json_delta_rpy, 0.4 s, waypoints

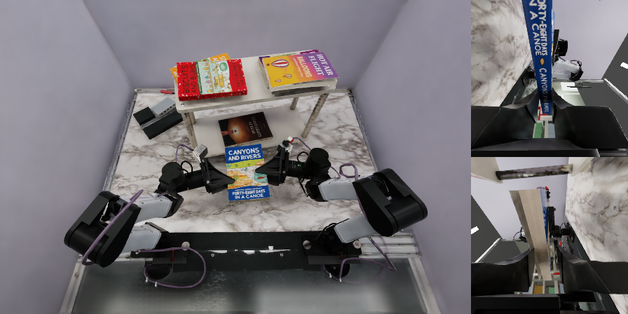R 213 -49 167, 20 98 -3, -5 -2 -100, 47. L 182 52 175, 26 -96 -1, 2 -1 100, 23. Camera -110 43 851, 49 -1 -87, -1 -100 0

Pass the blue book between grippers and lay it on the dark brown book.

{"right": {"position": {"x": 2.6, "y": 1.9, "z": 8.4}, "rotation": {"roll": 0.9, "pitch": -2.4, "yaw": -0.2}, "grip": 0.00}, "left": {"position": {"x": -0.2, "y": 0.1, "z": 0.8}, "rotation": {"roll": 0.1, "pitch": 0.0, "yaw": 0.2}, "grip": 0.00}}
